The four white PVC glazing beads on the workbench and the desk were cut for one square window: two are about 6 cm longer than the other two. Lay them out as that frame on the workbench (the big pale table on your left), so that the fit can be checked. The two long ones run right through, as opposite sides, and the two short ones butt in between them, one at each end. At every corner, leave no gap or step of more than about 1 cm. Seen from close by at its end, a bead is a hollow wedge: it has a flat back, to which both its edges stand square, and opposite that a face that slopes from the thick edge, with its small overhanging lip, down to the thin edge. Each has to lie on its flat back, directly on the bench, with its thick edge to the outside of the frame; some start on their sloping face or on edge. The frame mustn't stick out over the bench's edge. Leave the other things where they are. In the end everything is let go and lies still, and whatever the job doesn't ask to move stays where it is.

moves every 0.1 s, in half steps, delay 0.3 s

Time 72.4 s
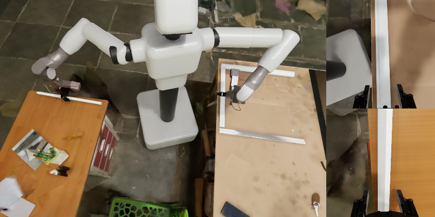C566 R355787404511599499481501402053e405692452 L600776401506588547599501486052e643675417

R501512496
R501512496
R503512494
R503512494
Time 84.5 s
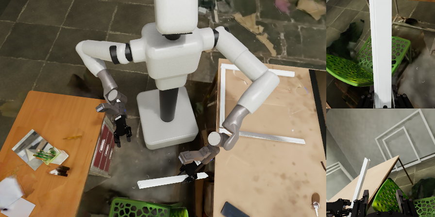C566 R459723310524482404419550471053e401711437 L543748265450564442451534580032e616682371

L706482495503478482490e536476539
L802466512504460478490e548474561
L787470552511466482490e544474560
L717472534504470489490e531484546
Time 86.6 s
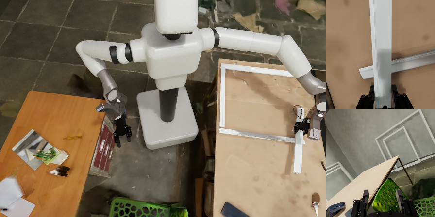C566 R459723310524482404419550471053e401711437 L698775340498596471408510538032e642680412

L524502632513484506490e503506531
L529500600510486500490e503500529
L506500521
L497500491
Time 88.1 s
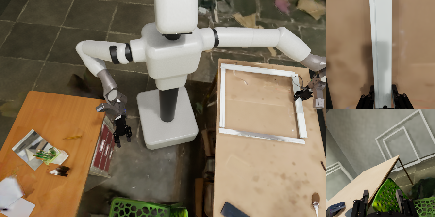C566 R459723310524482404419550471053e401711437 L716780391501599489401502515032e644683424

L502510500e500514510
L500510498
L501510506
L500510502
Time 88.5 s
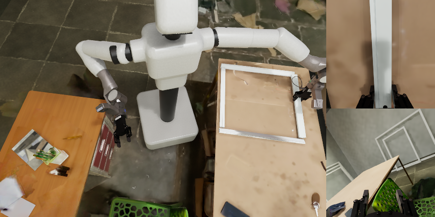C566 R459723310524482404419550471053e401711437 L716782391501599489401502515032e644684425

L500510500
L502510500
L502510500
L502510500
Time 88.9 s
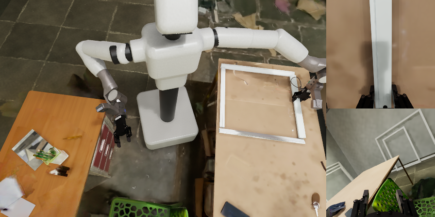C566 R459723310524482404419550471053e401711437 L716784392501599489401502514032e644686424

L502506502
hold
hold
hold
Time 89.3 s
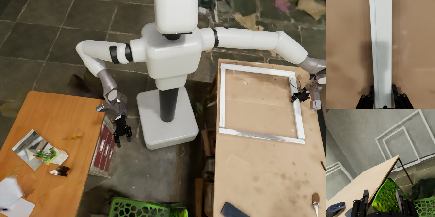C566 R459723310524482404419550471053e401711437 L716786392501599489401502514032e643687423

hold
L500500500500500498523
L500500500500500500523
L498454500500500502520
L501412504500500498506
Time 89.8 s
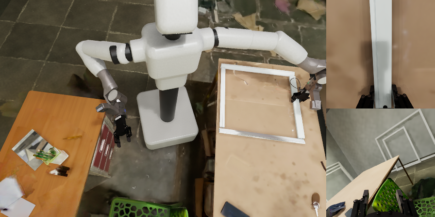C566 R459723310524482404419550471053e401711437 L717786392502599489401503514033e644686424

L500386488494498499500
L496384479492500501500
L497428473490500500500
L498474479490500500500
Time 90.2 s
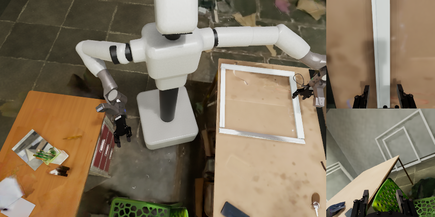C566 R459723310524482404419550471053e401711437 L717772395501600493401502514053e644682430

L499498496
hold
hold
hold
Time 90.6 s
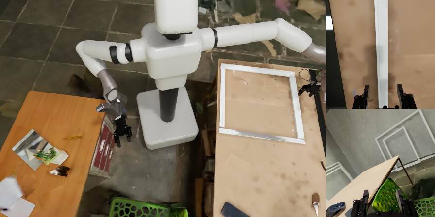C566 R459723310524482404419550471053e401711437 L716763392501599489401503515053e643680436

hold
hold
hold
hold
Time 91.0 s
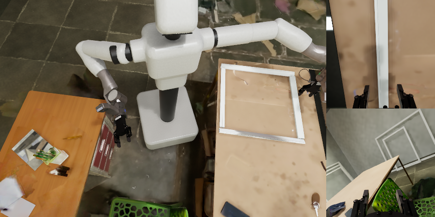C566 R459723310524482404419550471053e401711437 L716763392501599489401503515053e643680436

hold
hold
hold
hold
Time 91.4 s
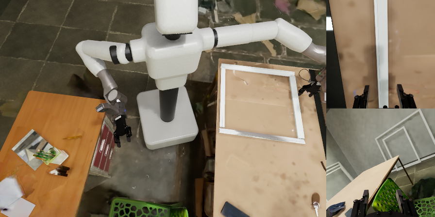C566 R459723310524482404419550471053e401711437 L716763392501599489401503515053e643680436

hold
hold
hold
hold
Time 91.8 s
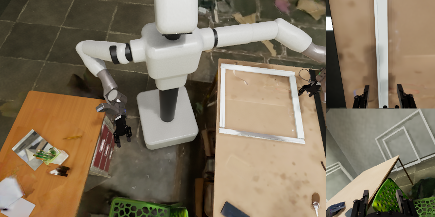C566 R459723310524482404419550471053e401711437 L716763392501599489401503515053e643680436

done
